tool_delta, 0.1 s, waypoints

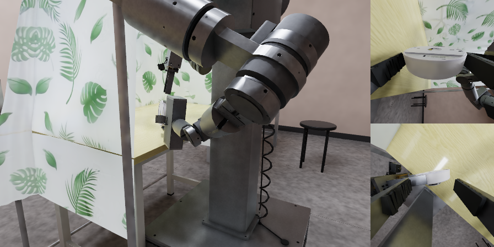R -67 97 933, -20 98 -8, -16 5 99, 68. L -74 187 903, -32 0 95, 9 -100 3, 93. Camera 278, 0 24 97, 100 0 0

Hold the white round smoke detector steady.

R500500501501499500501 L500504500500500547486
